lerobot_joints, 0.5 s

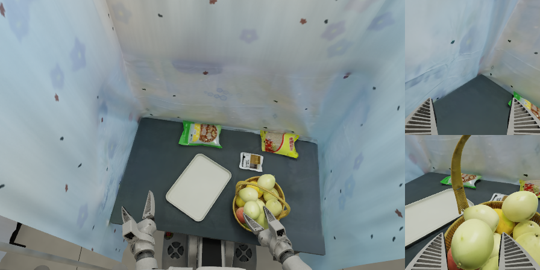R joints -142 -12 16 -157 14 -28 18, 308 -176 138, 77 35 -53, 36 -93 -8, 87. L joints 155 -11 6 -164 -18 6 13, 306 318 236, 88 31 -37, 44 -83 34, 119. Camera -4 53 1374, 48 1 -87, 4 -100 1
{"right_j1.pos": -142.3, "right_j2.pos": -12.3, "right_j3.pos": 16.3, "right_j4.pos": -157.1, "right_j5.pos": 13.8, "right_j6.pos": -27.7, "right_j7.pos": 18.4, "right_grip.pos": 73, "left_j1.pos": 154.7, "left_j2.pos": -10.8, "left_j3.pos": 5.6, "left_j4.pos": -163.9, "left_j5.pos": -18.1, "left_j6.pos": 6.2, "left_j7.pos": 13.1, "left_grip.pos": 100}

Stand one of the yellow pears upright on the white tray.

{"right_j1.pos": -138.8, "right_j2.pos": -13.2, "right_j3.pos": 12.1, "right_j4.pos": -152.1, "right_j5.pos": 11.1, "right_j6.pos": -25.6, "right_j7.pos": 16.5, "right_grip.pos": 67, "left_j1.pos": 154.7, "left_j2.pos": -10.8, "left_j3.pos": 5.6, "left_j4.pos": -163.9, "left_j5.pos": -18.1, "left_j6.pos": 6.2, "left_j7.pos": 13.1, "left_grip.pos": 99}
